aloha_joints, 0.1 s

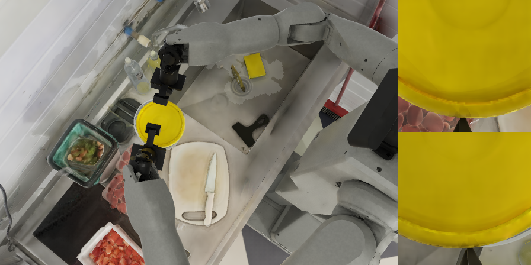R joints -61 -20 64 79 8 -30 82, 618 95 407, -9 39 -92, 94 34 5, 0. L joints 52 70 -62 -109 28 49 49, 547 271 406, 21 -35 -92, -92 -39 -6, 0. Camera 319 330 1499, 12 -18 -98, -82 -58 0
[0.909, 1.223, -1.086, -1.902, 0.492, 0.851, 0.861, 0.00, -1.064, -0.343, 1.125, 1.382, 0.140, -0.530, 1.436, 0.00]

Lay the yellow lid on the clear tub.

[0.930, 1.170, -1.094, -1.845, 0.470, 0.825, 0.887, 0.00, -1.084, -0.318, 1.131, 1.309, 0.103, -0.473, 1.429, 0.00]
